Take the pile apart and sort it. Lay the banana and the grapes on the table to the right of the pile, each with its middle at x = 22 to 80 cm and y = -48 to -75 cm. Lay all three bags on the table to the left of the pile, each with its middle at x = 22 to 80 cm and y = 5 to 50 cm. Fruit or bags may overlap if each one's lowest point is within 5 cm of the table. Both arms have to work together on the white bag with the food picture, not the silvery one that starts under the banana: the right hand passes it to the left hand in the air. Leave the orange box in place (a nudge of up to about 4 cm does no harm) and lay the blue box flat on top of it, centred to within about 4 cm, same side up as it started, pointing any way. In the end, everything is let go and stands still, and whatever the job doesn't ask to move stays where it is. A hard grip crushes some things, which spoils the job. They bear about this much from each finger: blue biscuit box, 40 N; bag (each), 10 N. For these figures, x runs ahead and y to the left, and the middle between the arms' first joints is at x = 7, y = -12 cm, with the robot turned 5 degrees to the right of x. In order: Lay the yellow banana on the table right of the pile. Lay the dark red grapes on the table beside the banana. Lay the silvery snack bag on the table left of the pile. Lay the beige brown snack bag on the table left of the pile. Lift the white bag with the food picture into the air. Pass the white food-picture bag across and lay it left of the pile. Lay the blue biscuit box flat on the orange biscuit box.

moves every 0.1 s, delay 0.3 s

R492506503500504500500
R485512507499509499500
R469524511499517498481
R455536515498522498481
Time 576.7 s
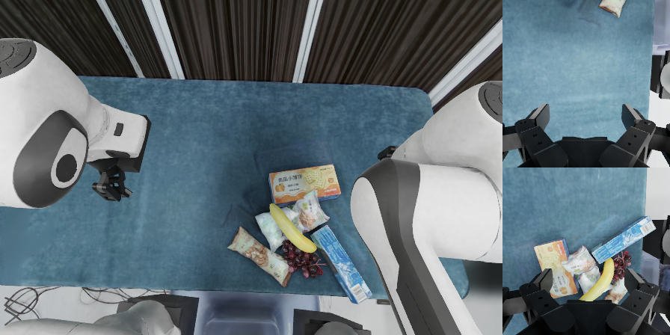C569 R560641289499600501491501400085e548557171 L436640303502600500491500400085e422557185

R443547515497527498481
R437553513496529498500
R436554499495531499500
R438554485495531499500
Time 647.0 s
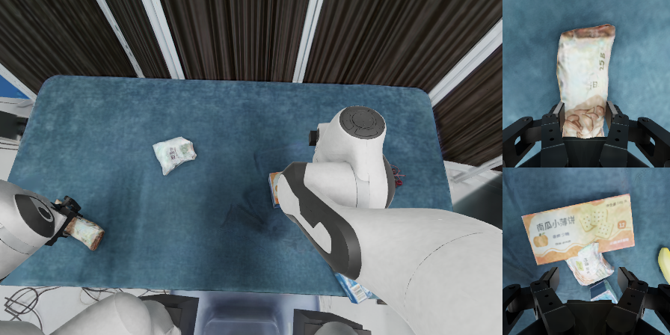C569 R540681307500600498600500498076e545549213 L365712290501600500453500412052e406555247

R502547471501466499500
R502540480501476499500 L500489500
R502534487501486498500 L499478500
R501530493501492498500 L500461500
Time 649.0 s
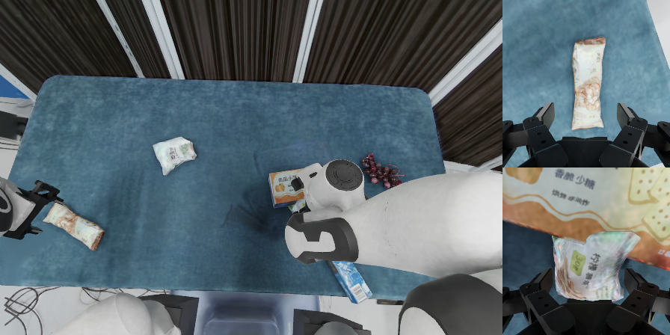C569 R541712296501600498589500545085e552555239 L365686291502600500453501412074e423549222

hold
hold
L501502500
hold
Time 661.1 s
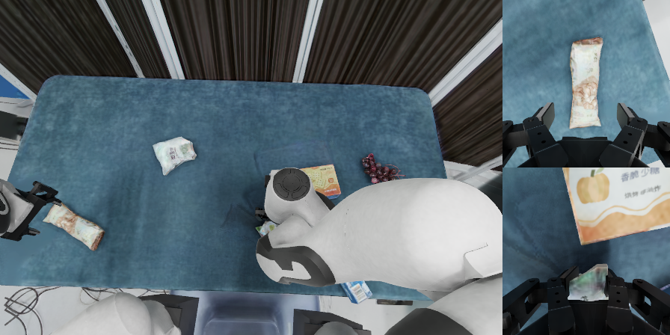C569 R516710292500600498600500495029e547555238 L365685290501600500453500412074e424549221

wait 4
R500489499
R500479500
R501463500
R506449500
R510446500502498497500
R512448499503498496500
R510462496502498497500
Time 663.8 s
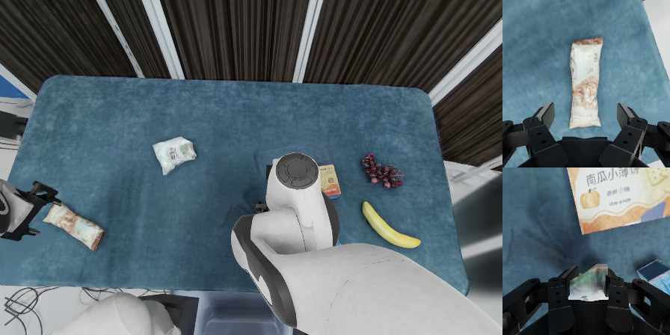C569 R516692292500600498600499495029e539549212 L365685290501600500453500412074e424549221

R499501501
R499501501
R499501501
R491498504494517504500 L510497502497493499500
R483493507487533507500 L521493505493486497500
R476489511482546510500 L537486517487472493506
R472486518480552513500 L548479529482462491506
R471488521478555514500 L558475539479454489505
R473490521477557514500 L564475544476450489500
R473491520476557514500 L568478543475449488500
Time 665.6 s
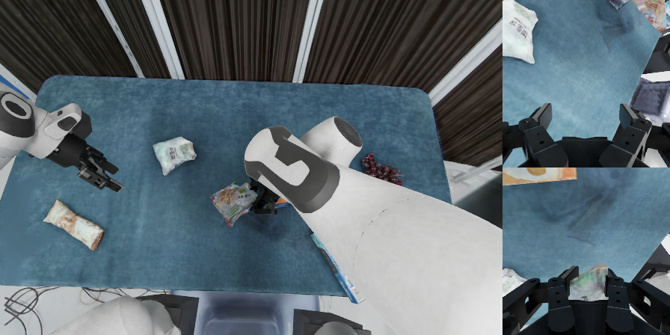C569 R494681300443581487506488401029e543550222 L418668310555581477551446433080e423549233

R499501502490521501500 L572484479476456492500
R503503499495510498500 L566489478484470498500
R505502499497506497500 L560494481490482502500
R505502499498504497500 L550499486495491505500
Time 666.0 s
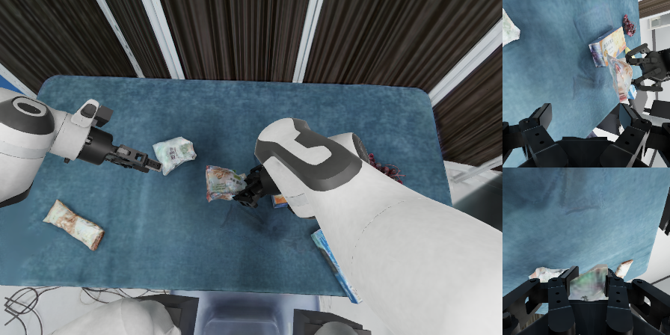C569 R488678305429570501466466412029e543550222 L443661314576564490562424480080e427549230

R505502499498504496500 L541502490497495505500
R504501499499502497500 L523504493498496505500
R503500498 L509505494498496504500
R503499498 L499505495498496504500
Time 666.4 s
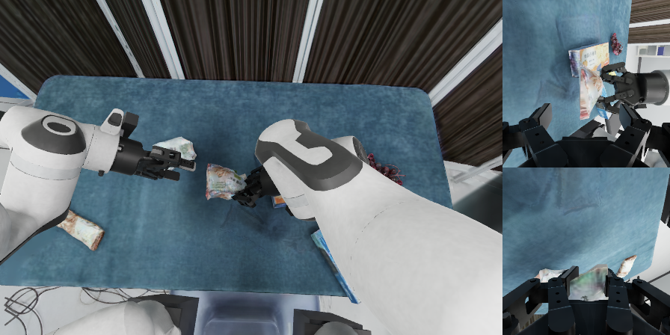C569 R488678305429570502461464415029e543550222 L462657310579561496561420498080e434549219

R503499499 L496505495498495504500
R502500499 L496505495498496504500
L496505495498496504500
L497503495499497503500
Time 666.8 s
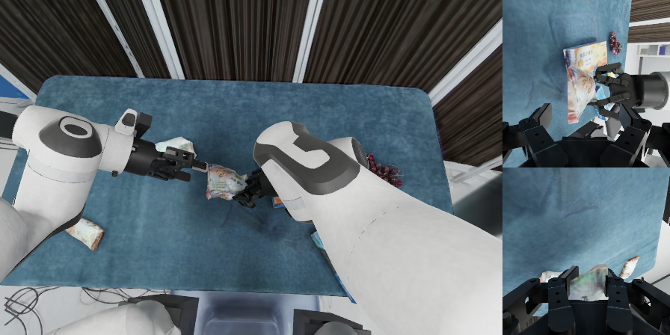C569 R488678305430571503459464416029e543550221 L467657310579561496561421498080e435549216

L499501495499498502500
L500499497
hold
hold
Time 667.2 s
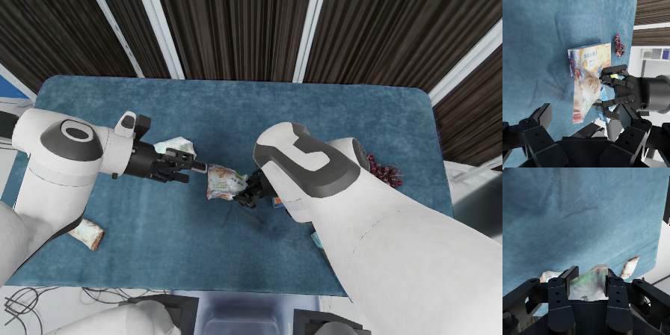C569 R489678305430572504459464416029e542550220 L466659309577563498563423502080e436549215

hold
hold
hold
hold
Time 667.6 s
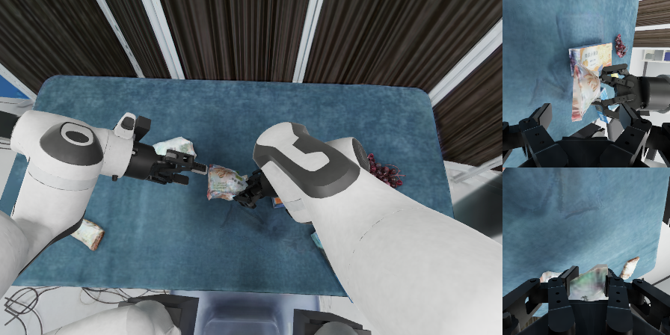C569 R489678304431572503459464416029e542550220 L466658308577564498564423502080e436549213

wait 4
L511510500501501501500
L522518500502502503500
L532526501502502503500
L538530500502502502500
L537531500
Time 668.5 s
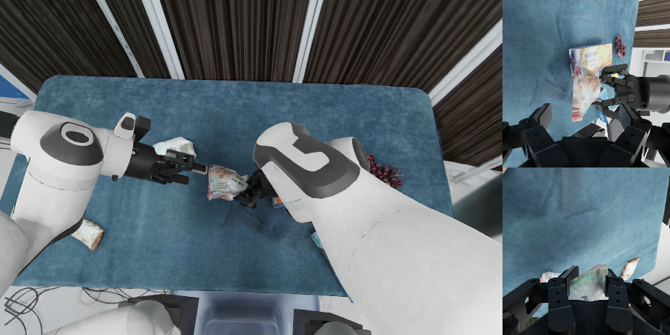C569 R489678304431572503459464416029e543550220 L467659308577564498564423502080e436549213

L533531501
L526526502
L521521502
L513513503
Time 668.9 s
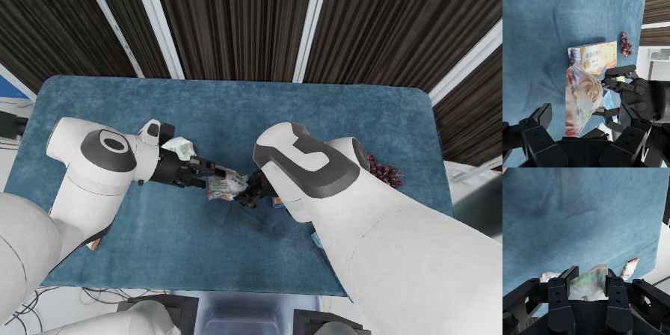C569 R489678304431572503459464416029e543550220 L477666308575567498567425501080e436549217

L508506505
R500499502 L505502506
R500499502 L504499507
R500499502 L504499507
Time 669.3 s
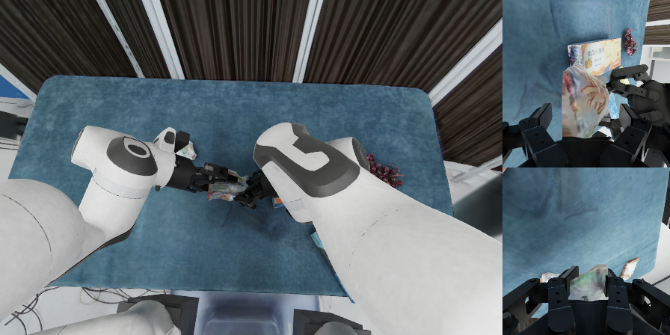C569 R489678304431572503459464416029e543550221 L482673306574567497567426501080e435549223

R499499502 L505499506
L504499505
L503500504
L500500503
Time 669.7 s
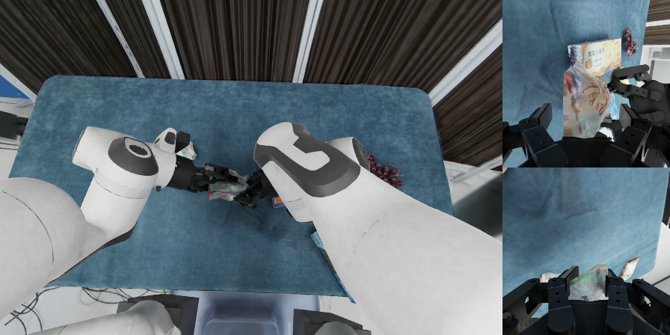C569 R489678304431572503459464416029e543550221 L483673307575566498567425501080e435549223

L499501502
L498501501
L498500501
hold
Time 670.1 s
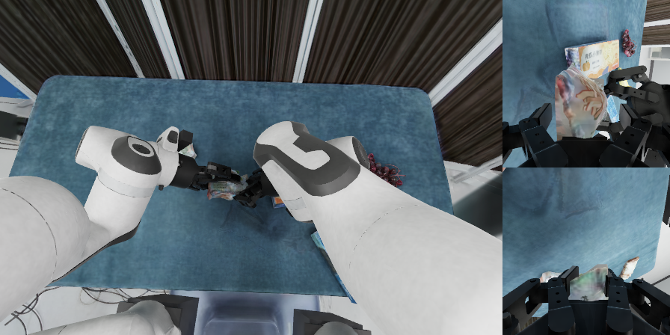C569 R489678305431572503459464416029e543550221 L484673308575566498566425499080e435549224

hold
hold
hold
hold
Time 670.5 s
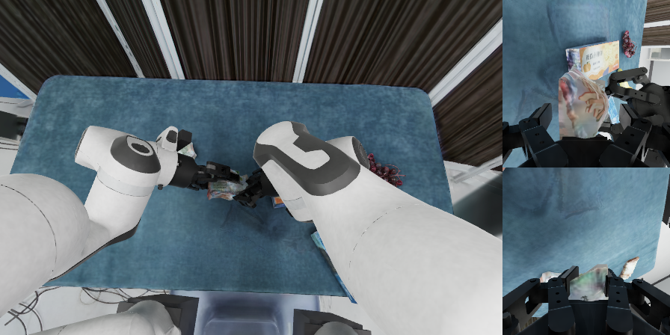C569 R489678305430572503459464416029e543550221 L483673308575566499566425500080e435549224

L500499499499500500461
L500499499499500500461
L500499499499500500462
L500499499499500500476
L500500499499500500490
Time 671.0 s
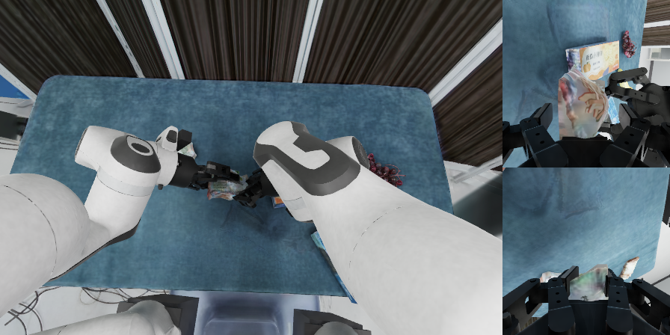C569 R489678305430572503459464416029e543550221 L483673308575566499566425499071e435549224

hold
hold
hold
hold
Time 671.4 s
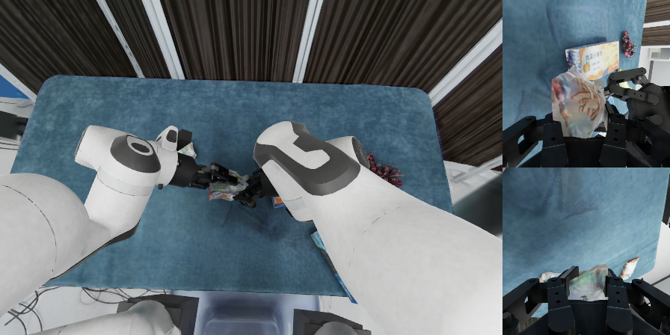C569 R489678305430572503459464416029e543550221 L484673308575566499566425499040e435549224

hold
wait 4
R500500500500501500523
R500500500500500500523
R500500500500500500523
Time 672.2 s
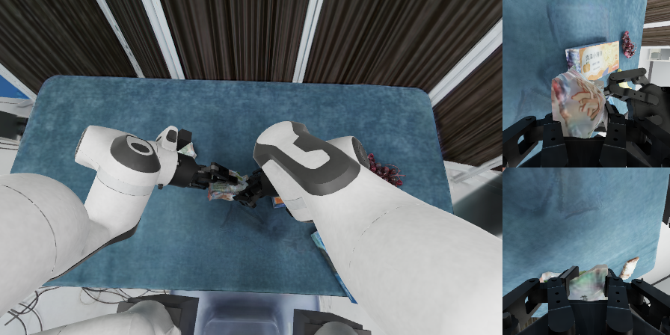C569 R489678305430572503459464416029e543550221 L484673308575566499566425500040e435549224

R500500500500501500511
hold
hold
hold
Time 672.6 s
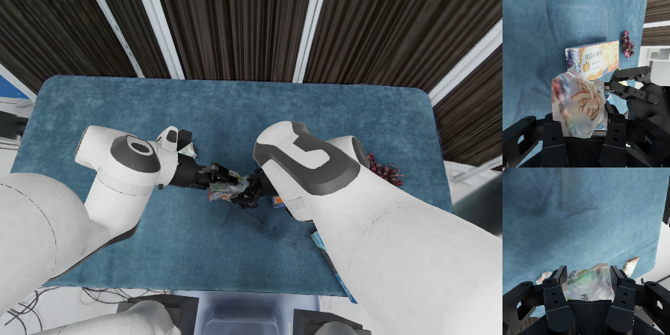C569 R489678305430572503459464416052e543550221 L484673308575566498566425501040e435549224

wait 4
R509491499
R518482499
R532472496500500499500
R545465491499500497500
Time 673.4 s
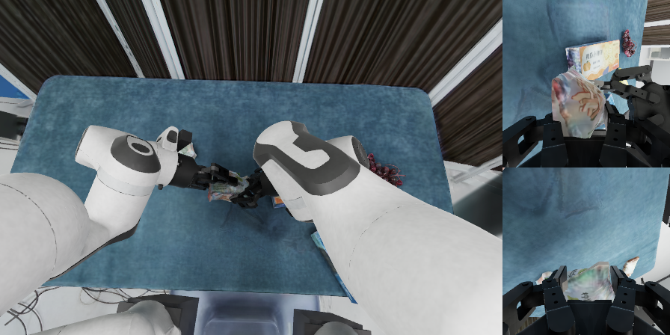C569 R489678305430572503459464416052e543550220 L484673308575566498566425500040e435549225

R560475477495504486500
R569488464492508477500
R573501452489511469523
R574509445487512466523
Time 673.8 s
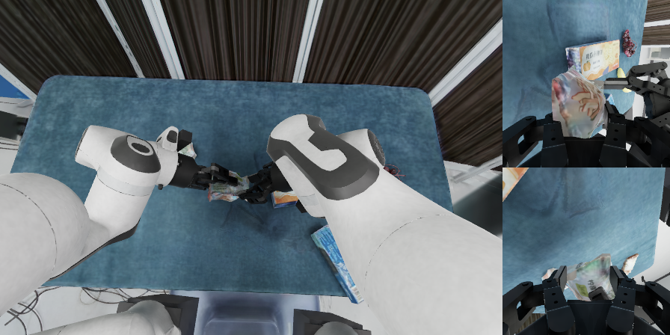C569 R496673306431572503458463417052e542550215 L484673308575566498566425500040e435549225

R576513444487512465523
R577515445487513465511
R578516447487513465500
R579516448487513464500
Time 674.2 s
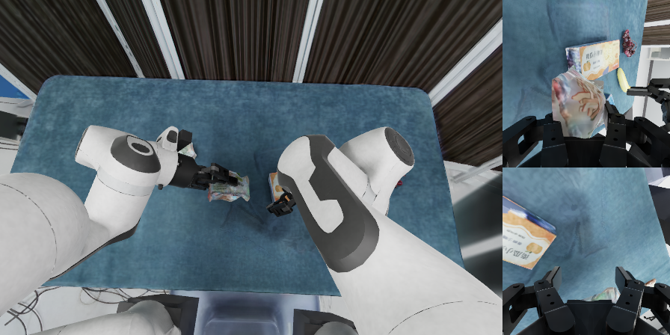C569 R516673296454589499439467428070e537550200 L484673308575566498566425500040e435549225

R574514451487512466500
R569512454488511468500
R556508463490509475500
R545505471492507480500
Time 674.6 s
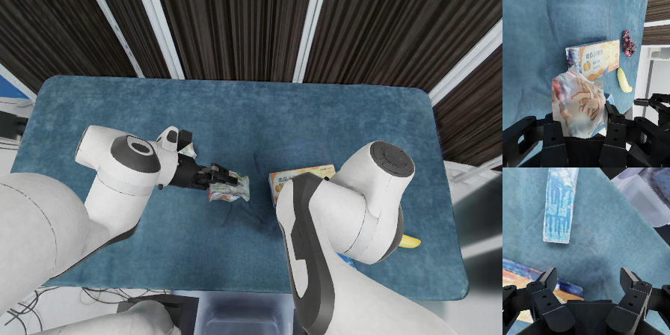C569 R537679281485598489421481441076e528554190 L484673308575566498566425500040e435549225

R529501481495504487500e480510493
R518498488497501492500e485508493
R512496492498500494500
R509495493499499496500
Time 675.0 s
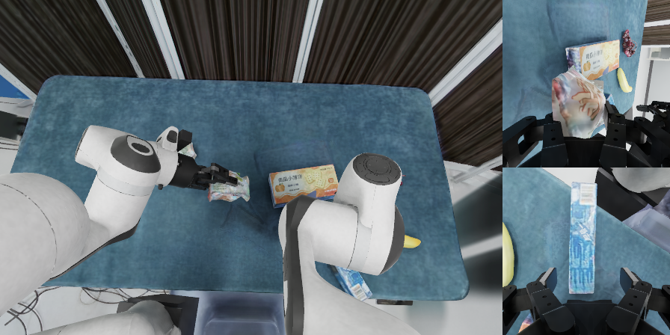C569 R552683272506598479413495451076e521557188 L484673308575566498566425500040e435549225

R508494493499499496500
R508495493499499496500
R508495494499499497500
R506497496
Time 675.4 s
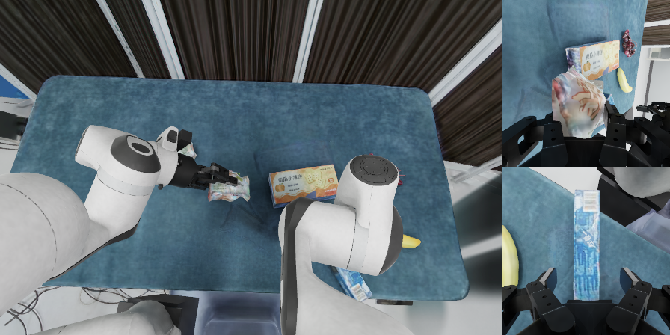C569 R553684271509597478413497452076e519557189 L484673308575566498566425500040e435549225

R503498498
R501500499
hold
R498501500
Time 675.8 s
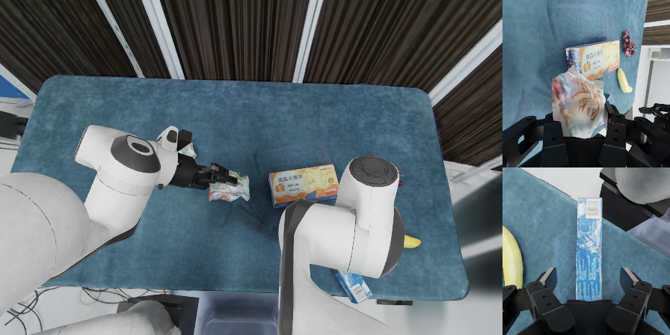C569 R555683269512597477413499451076e518559187 L484673308575566498566425500040e435549225

R498501500
R498501501
R498501501
R498501501
R498501501
R498501501
R498501501
R500512496498500500500 L487502499
R502522492496500499500 L474504499501501500500
R505537486494501497500 L450508499501502500500
R507549483493502496500 L432511497500503498500
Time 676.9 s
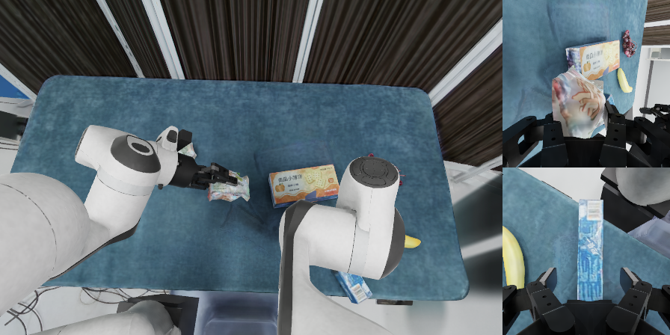C569 R556682269513596477413500451076e517559187 L483673308575566498566425500040e435549225

R507552483492503497500 L420515496500504497500
R503551485492504499500 L415518496499504496500
R498544491495504501500 L416521501499504495500
R495539497498504503500 L419521507499505495500
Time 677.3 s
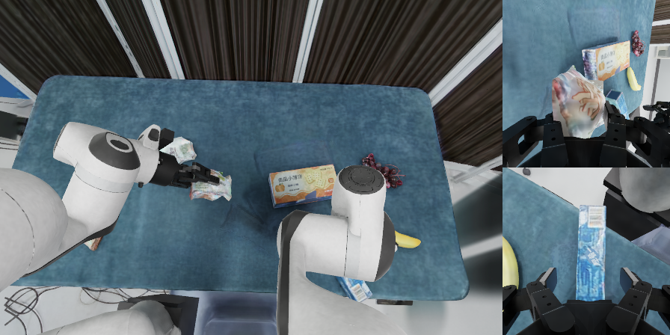C569 R558690265518594472414502450076e519557194 L468674309572569497569428498040e433549226

R493532501500503504500 L432531505499505492500
R493527502500503503500 L445541500499505489500
R493523503501503503500 L469554498498504485500
R492520504501504503500 L488564498498503482500
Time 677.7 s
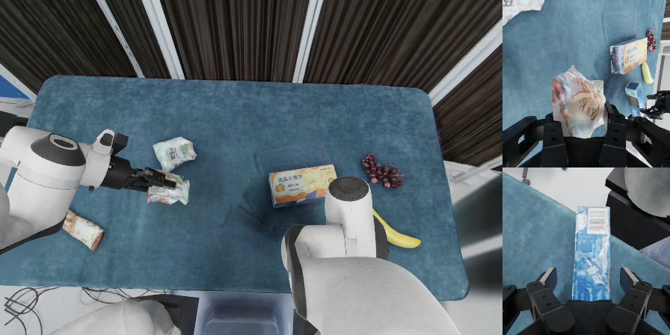C569 R560702261521592467413501450076e527552212 L441679308572570496569428496040e425550233

R491514505501504503500 L500558501498503484500
R491508506502505504500 L506549504499502486500
R491504507502504504500 L506536507500501490500
R494501507502503502500 L505526509501500493500
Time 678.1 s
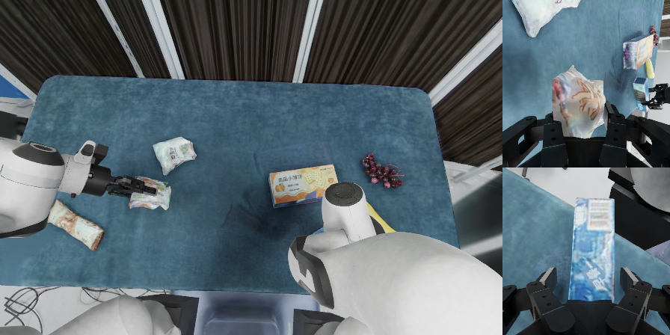C569 R561709260522592466414501449076e536551222 L428691307578563494563422495040e413555248

R496501506502503501500 L503515509502499495500
R497501506502503501500 L503509508502498496500
R497501505 L503505506503498497500
R497501503 L504504505502498497500
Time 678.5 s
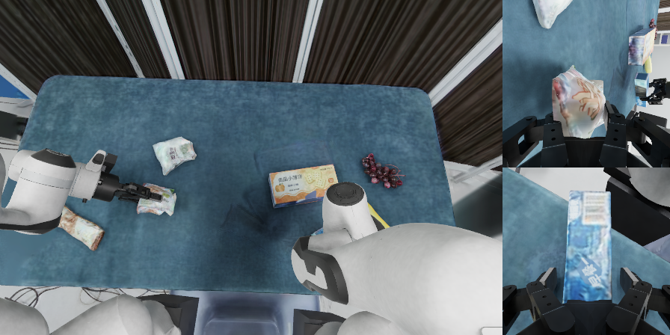C569 R559710260518592466413499451076e541551225 L429702306582557490557418496040e404562261

R498501501 L504504504502498497500
R498501500 L504504504502498497500
L504504504502498497500
L503504503501498497500
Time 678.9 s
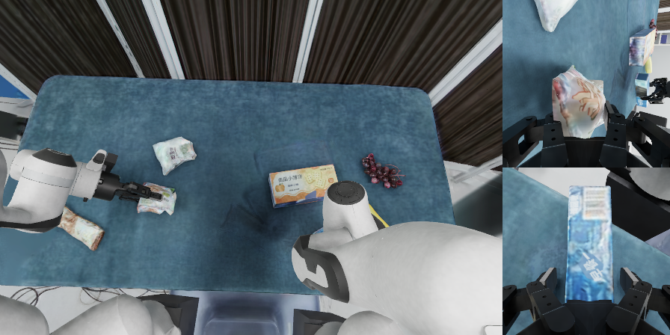C569 R559710261518593467412500452076e541551225 L429703307582556489556417495040e404563262

L502504502
L501502502
hold
hold
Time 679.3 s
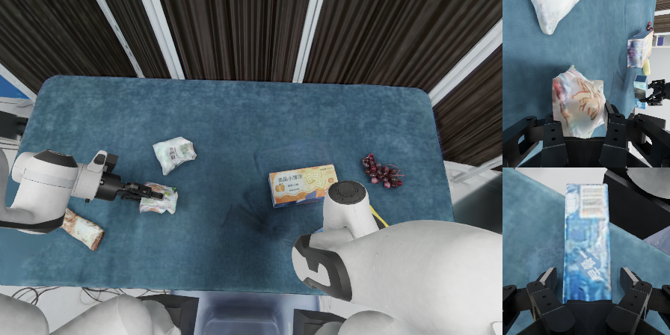C569 R558710261516593467412499453076e542551226 L430703308583555492555416495040e403564263

L500498500
L500498500
L500498499
L500498499
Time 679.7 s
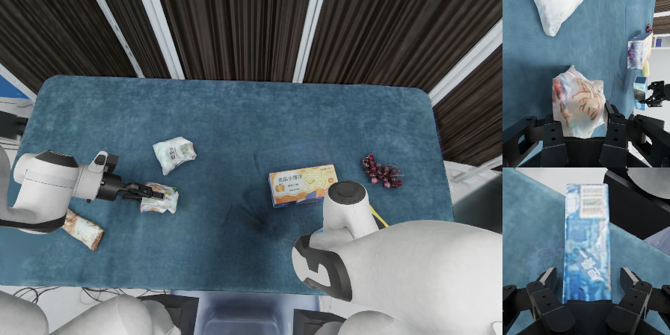C569 R558710261516593467412499453076e542551226 L430704308584554492554416495040e402565264

L500498499
L500498499
L500498499
R501499500500499499467 L500498499500500501513
R501499500500499499467 L500498500500500501513
R501499500500499499468 L500498500500500501512
R501499500500499499483
hold
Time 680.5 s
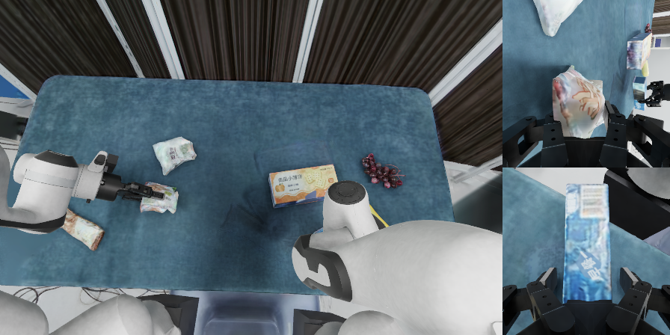C569 R558710261516593467412499453068e542551226 L430704308584554492554416495046e402565264

R501498499
R501498499
R501498499 L501500498
R501498499 L501501498
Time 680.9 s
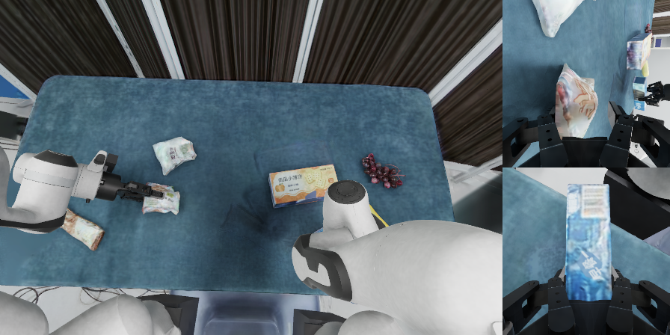C569 R558710262517593467412499453043e542551226 L430704309584554492554416495053e402564263

R502498499 L502501497
R503498499 L502501497
R504498498 L501501498
R504499498
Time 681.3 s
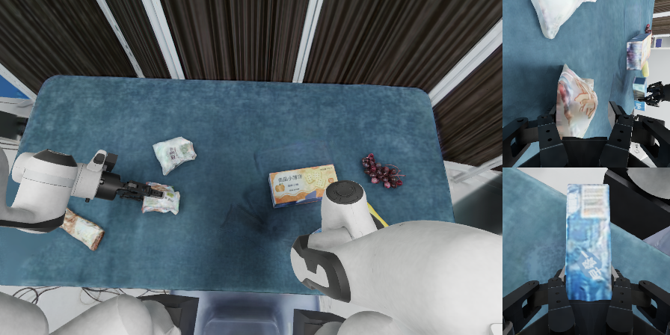C569 R557710262517593467412499452043e542551225 L429703309584554492554416495053e403564263

R503499497
R502490497 L489500503
R500479497 L478500507
R501464500 L465501507
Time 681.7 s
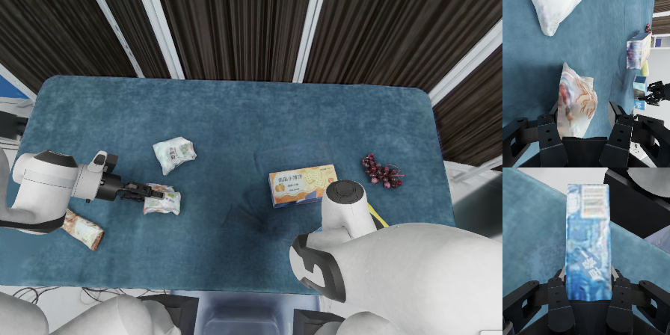C569 R558710262518593468412500453043e540551224 L430704308584554492554416495053e403564263

R504453502501498497500 L456501507
R507453503501498496500 L452497502
R508457503502498496500 L451494499499502498500
R507472501501499497500 L457477498498503498500
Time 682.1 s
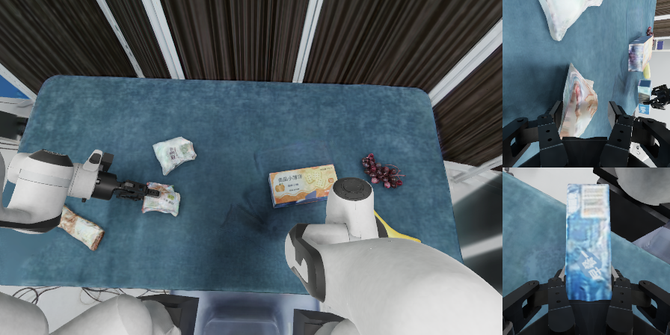C569 R556705261513593465411495454043e532552216 L426703310583555494555417495053e402564263

R505486499 L462460499498503498500
R503496497 L467444500498503499500
R502502495497501501500 L469432501498503500500
R501504494497502501500 L473437499499503501500
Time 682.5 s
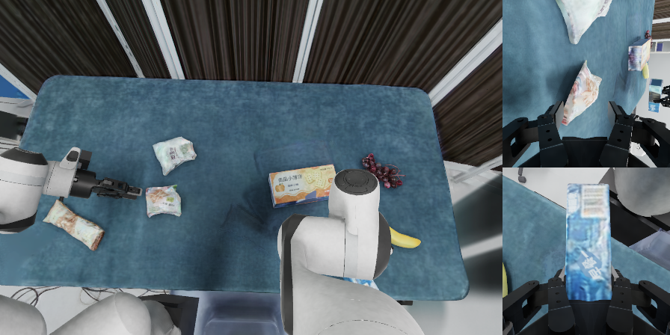C569 R558693262518593469413500452043e520555197 L413699310584555495555416495053e400564260

R501504494497502501500 L477448497499503502500
R501504495497502501500 L483470494498503501500
R501503497498501501500 L489488493498503501500
R500503498 L492500493497503500500
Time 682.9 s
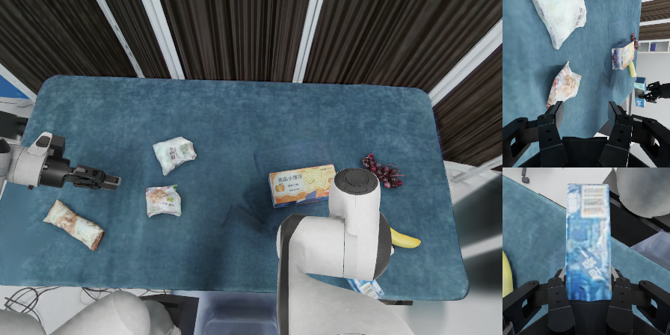C569 R558691262519593469413501451043e519556195 L406680312584554495553416495053e402559253

R499503500 L493505494497503500500
R499502500 L493506494497503500500
L493506494497503500500
R500500503 L494505496498502499500
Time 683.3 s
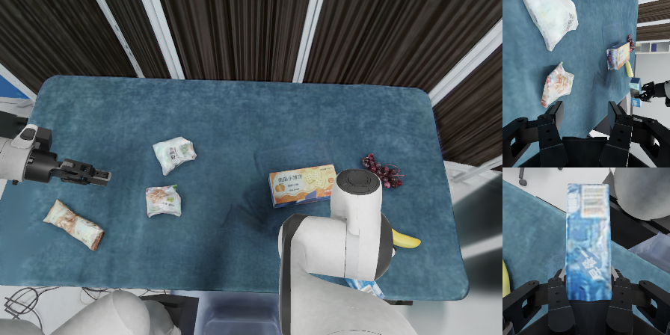C569 R558692261518593467412500453043e519556196 L404674312584555496555416494053e405556248

R501499504 L494504498
R501499504 L495502501
R501499503 L497501502
R501499502 L499500502
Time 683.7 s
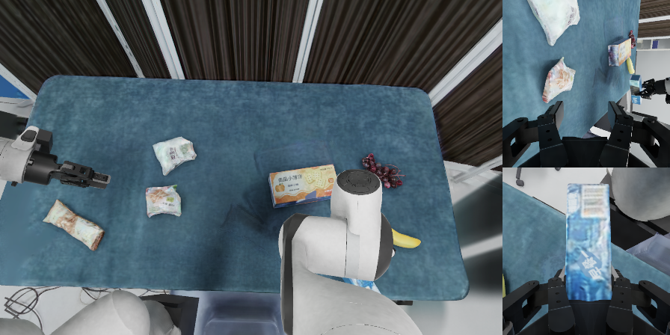C569 R558693260517593466412499453043e520555197 L404675311583555493555416495053e405556249

R501499502
hold
hold
hold
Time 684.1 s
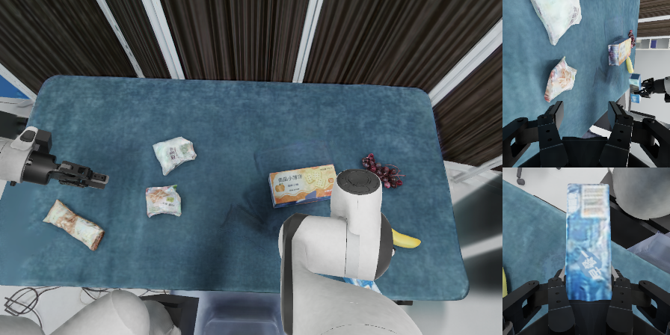C569 R558693261517593467412499453043e520555197 L402675311584554492554416496053e403557250

hold
hold
hold
hold
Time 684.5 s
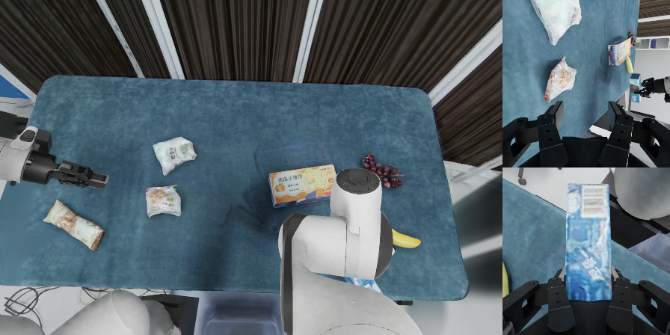C569 R558692262517593467412499452043e520555197 L402675311584554492554416496053e403558250

hold
R495495510
R491490521
R483483541
R476479556
R468481568498503501500
R464486575498503502500
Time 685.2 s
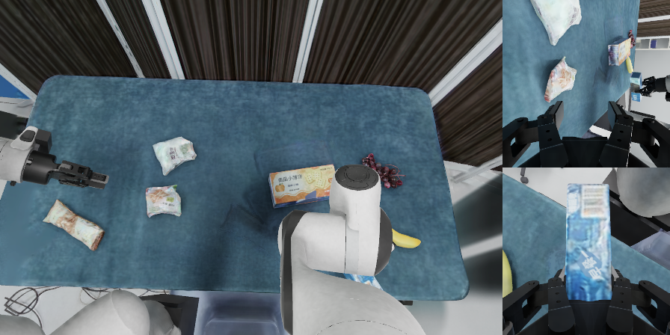C569 R558691265518593468413500451043e520555199 L402675311584554492554416495053e403557250

R460493578497503503500
R460499573496503505500
R464503555497504507500
R461506555497505509500
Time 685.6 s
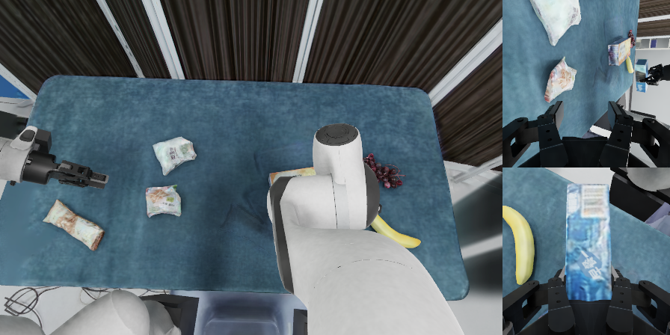C569 R553685285523593470414505450043e527553211 L402675311584554493554416495053e403557250

R461508556496505508500
R464521547495504506500
R466534536495503504500
R474536519495501502500
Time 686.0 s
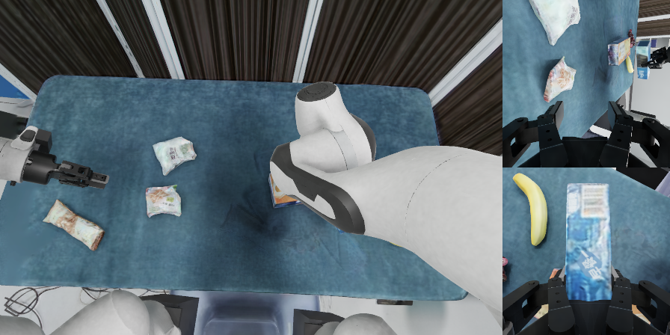C569 R546684306522593471413505450043e554553232 L403675311584554492554416495053e403557250

R481530507495500499500
R487520500496500498500
R491512498498499497500
R493504497499499496500
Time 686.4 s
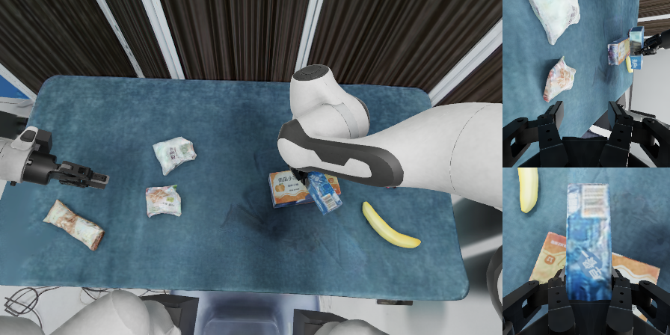C569 R540693318515594469412498453043e573564250 L403675311584554492554416495053e404557250

R494499497499499496500
R493497497499499497500
R493497497499499497500
R493497496499499497500
